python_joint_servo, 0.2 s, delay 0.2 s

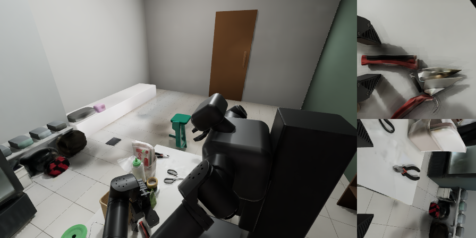R joints 42 -8 -61 -139 -14 38 68, 272 -450 157, 75 31 -58, 39 -92 1, 108. L joints -50 48 -65 -108 -46 -67 -77, 320 172 9, 10 -6 -99, 55 84 0, 53. Camera -25 560 836, 33 -83 -45, -93 -37 0
right.servo_j([0.738, -0.146, -1.065, -2.429, -0.243, 0.672, 1.191])
right.gripper.move(0.108)
left.servo_j([-0.866, 0.844, -1.142, -1.879, -0.809, -1.175, -1.340])
left.gripper.move(0.053)

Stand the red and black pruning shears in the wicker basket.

left.servo_j([-0.874, 0.848, -1.142, -1.883, -0.799, -1.176, -1.346])
left.gripper.move(0.032)
